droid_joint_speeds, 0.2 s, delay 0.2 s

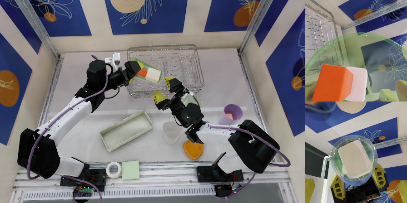R joints 43 81 25 68 9 110, 316 -54 266, 82 53 20, -4 41 -91, 93. L joints -25 81 61 9 30 -60, 367 41 310, 55 -81 -18, -23 -36 90, 78. Camera -169 -18 968, 50 0 -86, -2 -100 -2

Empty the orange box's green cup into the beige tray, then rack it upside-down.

[-0.03, 0.23, 0.26, -0.03, -0.02, 0.00, 0.14, 0.00, 0.00, 0.00, 0.00, 0.00, 0.01, 0.59]
